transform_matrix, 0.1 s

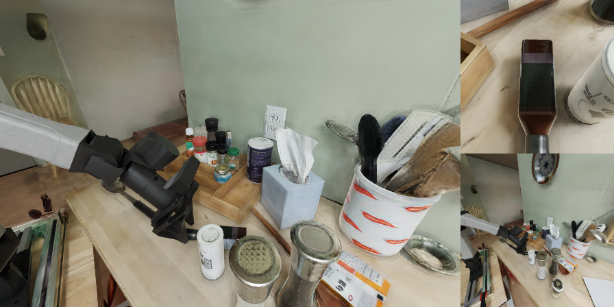R 351 -181 33, 47 -49 -73, -71 -70 1, 49. Camera 233 -485 414, 57 67 -48, 76 -65 -1
matrix: 0.522 -0.711 0.471 0.351 -0.516 -0.703 -0.490 -0.181 0.679 0.012 -0.734 0.033; gripper: 0.049

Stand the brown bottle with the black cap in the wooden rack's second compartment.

matrix: 0.517 -0.701 0.492 0.365 -0.501 -0.714 -0.490 -0.192 0.694 0.006 -0.720 0.027; gripper: 0.050
